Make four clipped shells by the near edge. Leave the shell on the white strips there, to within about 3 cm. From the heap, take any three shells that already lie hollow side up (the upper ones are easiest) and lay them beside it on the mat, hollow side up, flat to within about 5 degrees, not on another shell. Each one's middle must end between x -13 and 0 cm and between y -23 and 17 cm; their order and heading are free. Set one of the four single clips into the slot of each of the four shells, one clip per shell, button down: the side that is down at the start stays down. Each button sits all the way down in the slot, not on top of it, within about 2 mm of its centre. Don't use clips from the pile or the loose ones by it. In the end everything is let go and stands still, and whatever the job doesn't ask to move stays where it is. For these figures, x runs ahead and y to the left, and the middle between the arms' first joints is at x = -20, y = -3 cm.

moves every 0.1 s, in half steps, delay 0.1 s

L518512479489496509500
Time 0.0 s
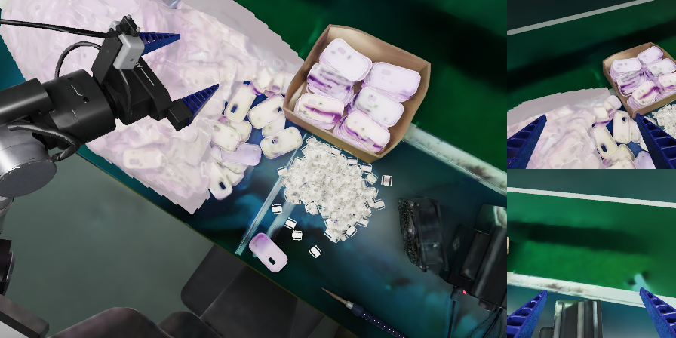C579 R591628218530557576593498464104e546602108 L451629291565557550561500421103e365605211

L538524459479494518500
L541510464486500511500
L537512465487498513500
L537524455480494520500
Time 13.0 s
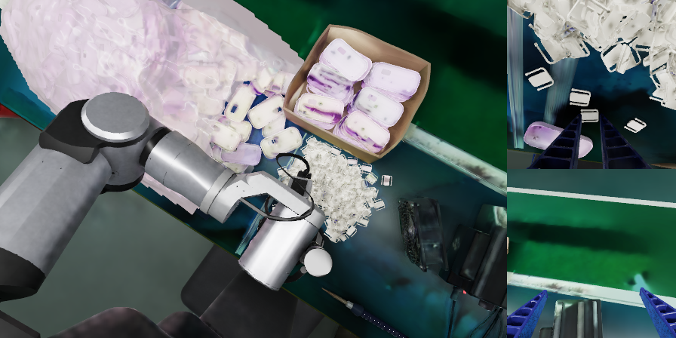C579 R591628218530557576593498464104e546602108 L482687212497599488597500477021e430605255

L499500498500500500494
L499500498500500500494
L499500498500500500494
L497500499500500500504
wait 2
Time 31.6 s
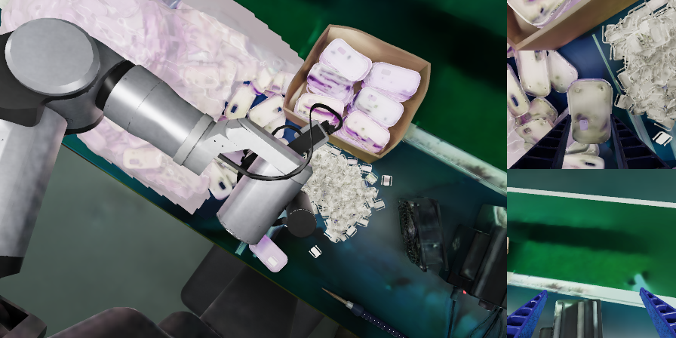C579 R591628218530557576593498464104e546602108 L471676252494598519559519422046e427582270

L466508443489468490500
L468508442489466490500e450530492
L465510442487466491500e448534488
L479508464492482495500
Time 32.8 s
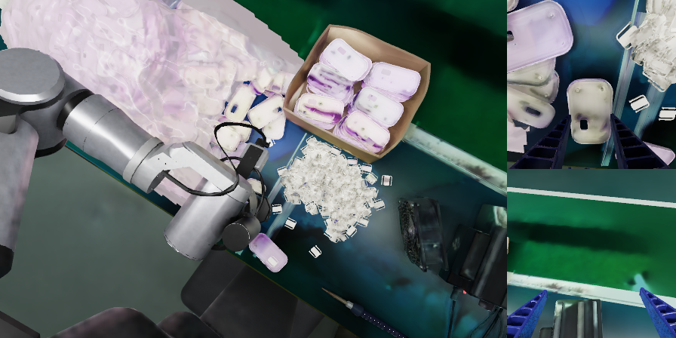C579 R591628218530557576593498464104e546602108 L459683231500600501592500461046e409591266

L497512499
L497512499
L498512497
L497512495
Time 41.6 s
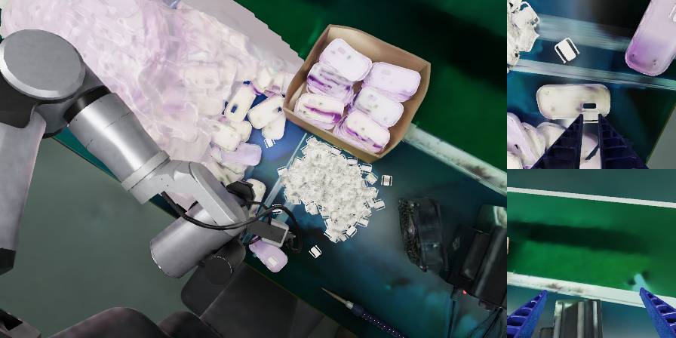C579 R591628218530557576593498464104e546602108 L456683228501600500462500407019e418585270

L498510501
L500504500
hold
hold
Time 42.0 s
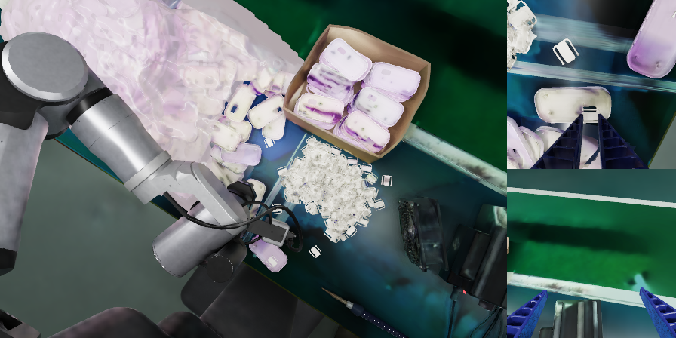C579 R591628218530557576593498464104e546602108 L456684228501600500462500407019e418586270

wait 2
L498506501
L498510501
L499512498
L499508498
L499508498
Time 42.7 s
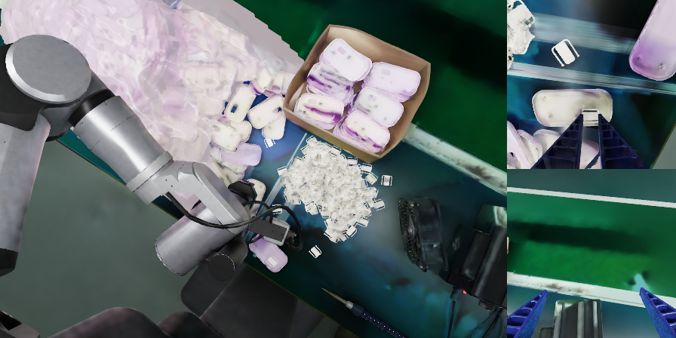C579 R591628218530557576593498464104e546602108 L456686228501600500462500407019e418587269

L500510500
L500508500
L500504500
Le491508496
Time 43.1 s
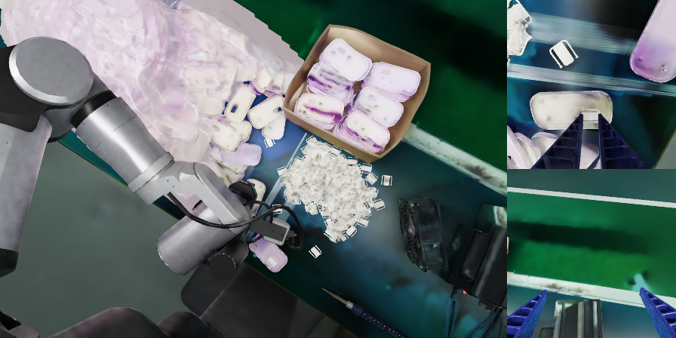C579 R591628218530557576593498464104e546602108 L456687228501600500462500407019e418588269

Le491508496
hold
hold
hold
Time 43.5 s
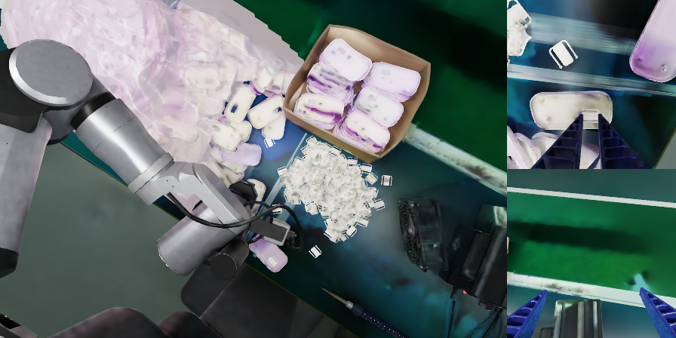C579 R591628218530557576593498464104e546602108 L456687228501600500462500408019e417588268

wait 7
L500504500500498500514
L500504500500498500507
L500500500
L497498499
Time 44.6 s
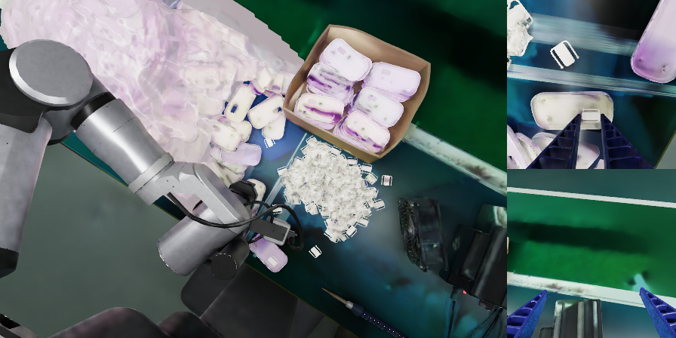C579 R591628218530557576593498464104e546602108 L456687228501600500462501407025e417588269

L497488499
L497476499
L505458518493492504534
L511446536485486507534
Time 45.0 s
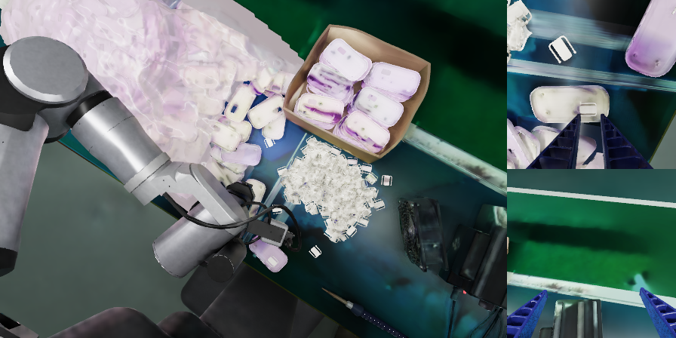C579 R591628218530557576593498464104e546602108 L454682227497600497464496407039e416585270

L523458561489484505520
L522474571492484505500
L518484565493486504500
L518492565496488505500e489490502
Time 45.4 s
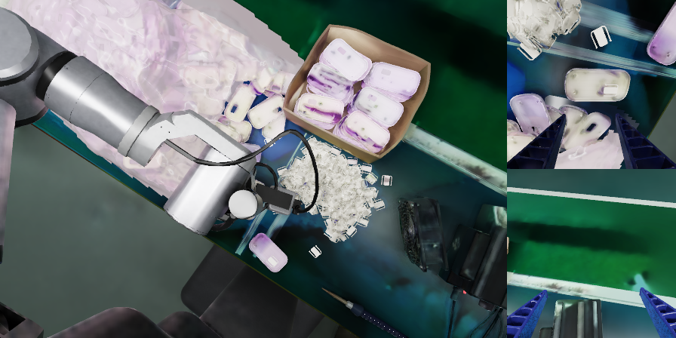C579 R591628218530557576593498464104e546602108 L456676238494599488473487404058e413577273

L517498563494488506500e496500500
L512500556494488506500
L509500540496490505500
L507504529495492503500
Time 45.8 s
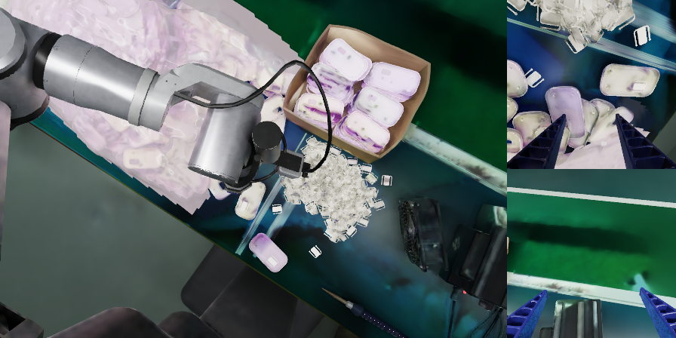C579 R591628218530557576593498464104e546602108 L459676250490598483482481403058e413576273

L507508526497494502500
L506510525498494504500
L506508517497496502500
L505504516498496501500
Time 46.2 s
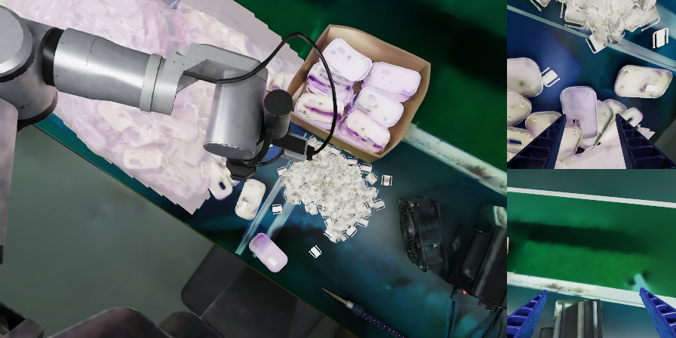C579 R591628218530557576593498464104e546602108 L460678254488597480486478403058e415577273

L503504512498496501500
L503504508497496502500
L501504509
L502504511498498501500
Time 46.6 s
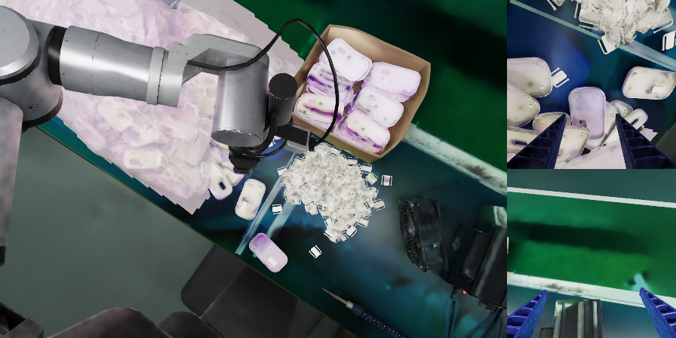C579 R591628218530557576593498464104e546602108 L460678256488597478488477403058e416578273

L503504508499498503500
L502502503
hold
hold
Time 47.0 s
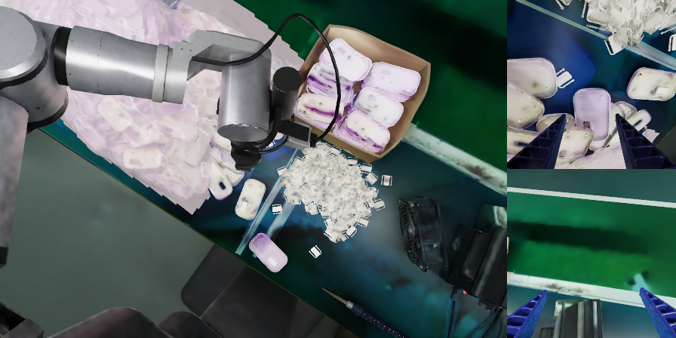C579 R591628218530557576593498464104e546602108 L460679257487597478489476404058e417578272

hold
L500514496502498499500
L499530491506500498500
L494532487
L494526487
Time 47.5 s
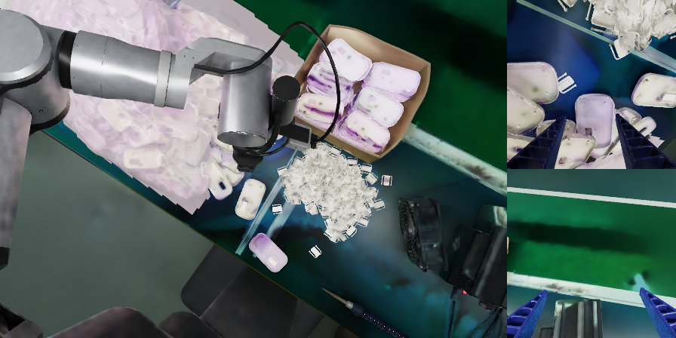C579 R591628218530557576593498464104e546602108 L460683256488597480489479403058e417580272

L497514495500500500481
L496506498500500500481
L498502501500500500490
L497502499500500500494
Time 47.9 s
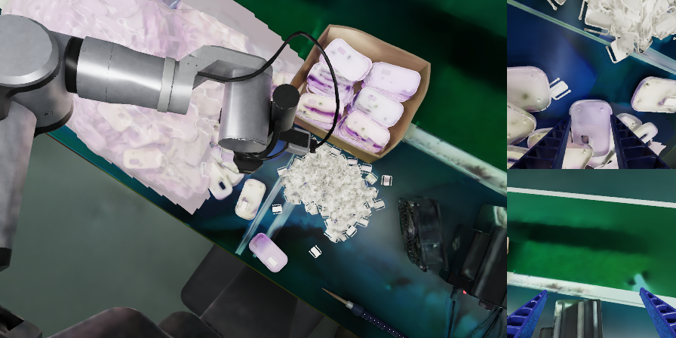C579 R591628218530557576593498464104e546602108 L460685256488597480489479403047e417581272

L499502498500500500494
L499502498500500500494
L499500498499500498504
L502498499498498494500
L512496492499498491500
L522494486498498489500
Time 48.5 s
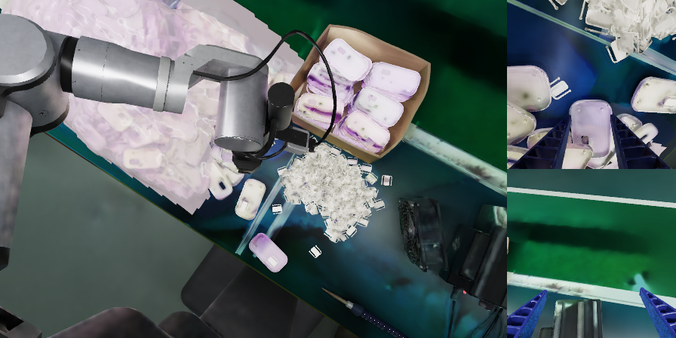C579 R591628218530557576593498464104e546602108 L461685256491597480490479403047e416581272

L530492483497498488500
L531492485498498489500
L528490484500498493500
L526488486500498493500
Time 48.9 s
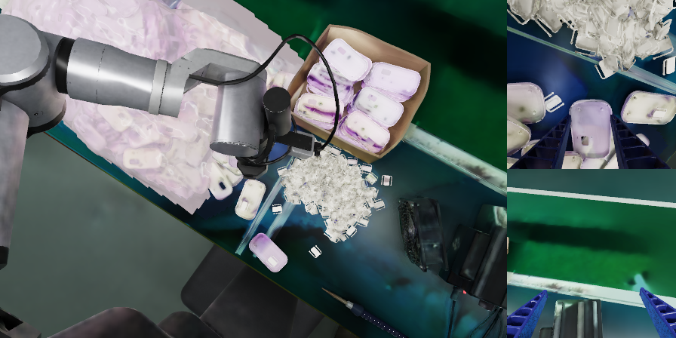C579 R591628218530557576593498464104e546602108 L465684252497598478490478403047e415581272

L518492491
L514474496
L516456495
L516466499
